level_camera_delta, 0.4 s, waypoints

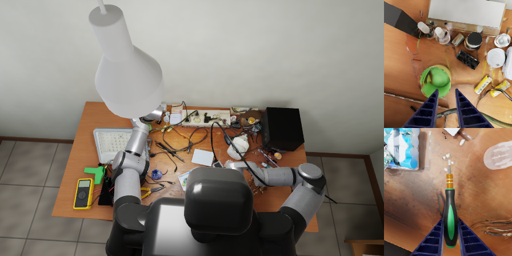R 157 1147 243, -7 98 16, 89 -1 46, 22. L -238 1149 599, -17 93 32, 98 11 19, 26. Camera 1246, 0 90 44, 100 0 0

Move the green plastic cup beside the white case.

R500500500500500500478 L499504502499500500499
